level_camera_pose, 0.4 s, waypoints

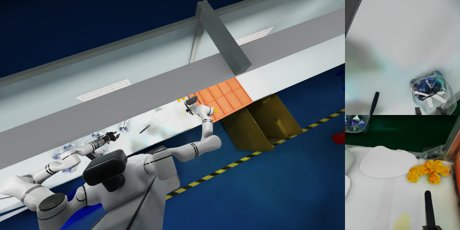R 145 957 314, -21 91 35, 85 -1 53, 15. L -436 887 79, 28 85 45, -85 0 53, 29. Camera 1020, 0 97 25, 100 0 0
R536739329479591535585499553015 L391722270528585545415500553029

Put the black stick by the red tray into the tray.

R563733322492591542587486548000 L391722270528585545415500553030
